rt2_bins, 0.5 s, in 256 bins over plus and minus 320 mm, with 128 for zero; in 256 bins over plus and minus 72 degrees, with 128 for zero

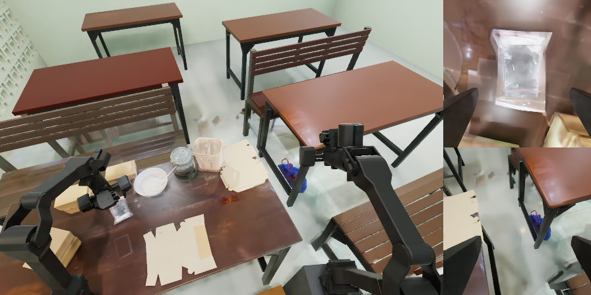R 354 -407 275, 76 -1 -65, -2 -100 -1, 86. L 336 378 73, 0 0 -100, -51 86 0, 86. Camera -111 -55 854, 67 -2 -75, -6 -100 -3

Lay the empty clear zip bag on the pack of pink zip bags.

0 128 128 128 128 128 128 0 128 128 129 128 128 128 0
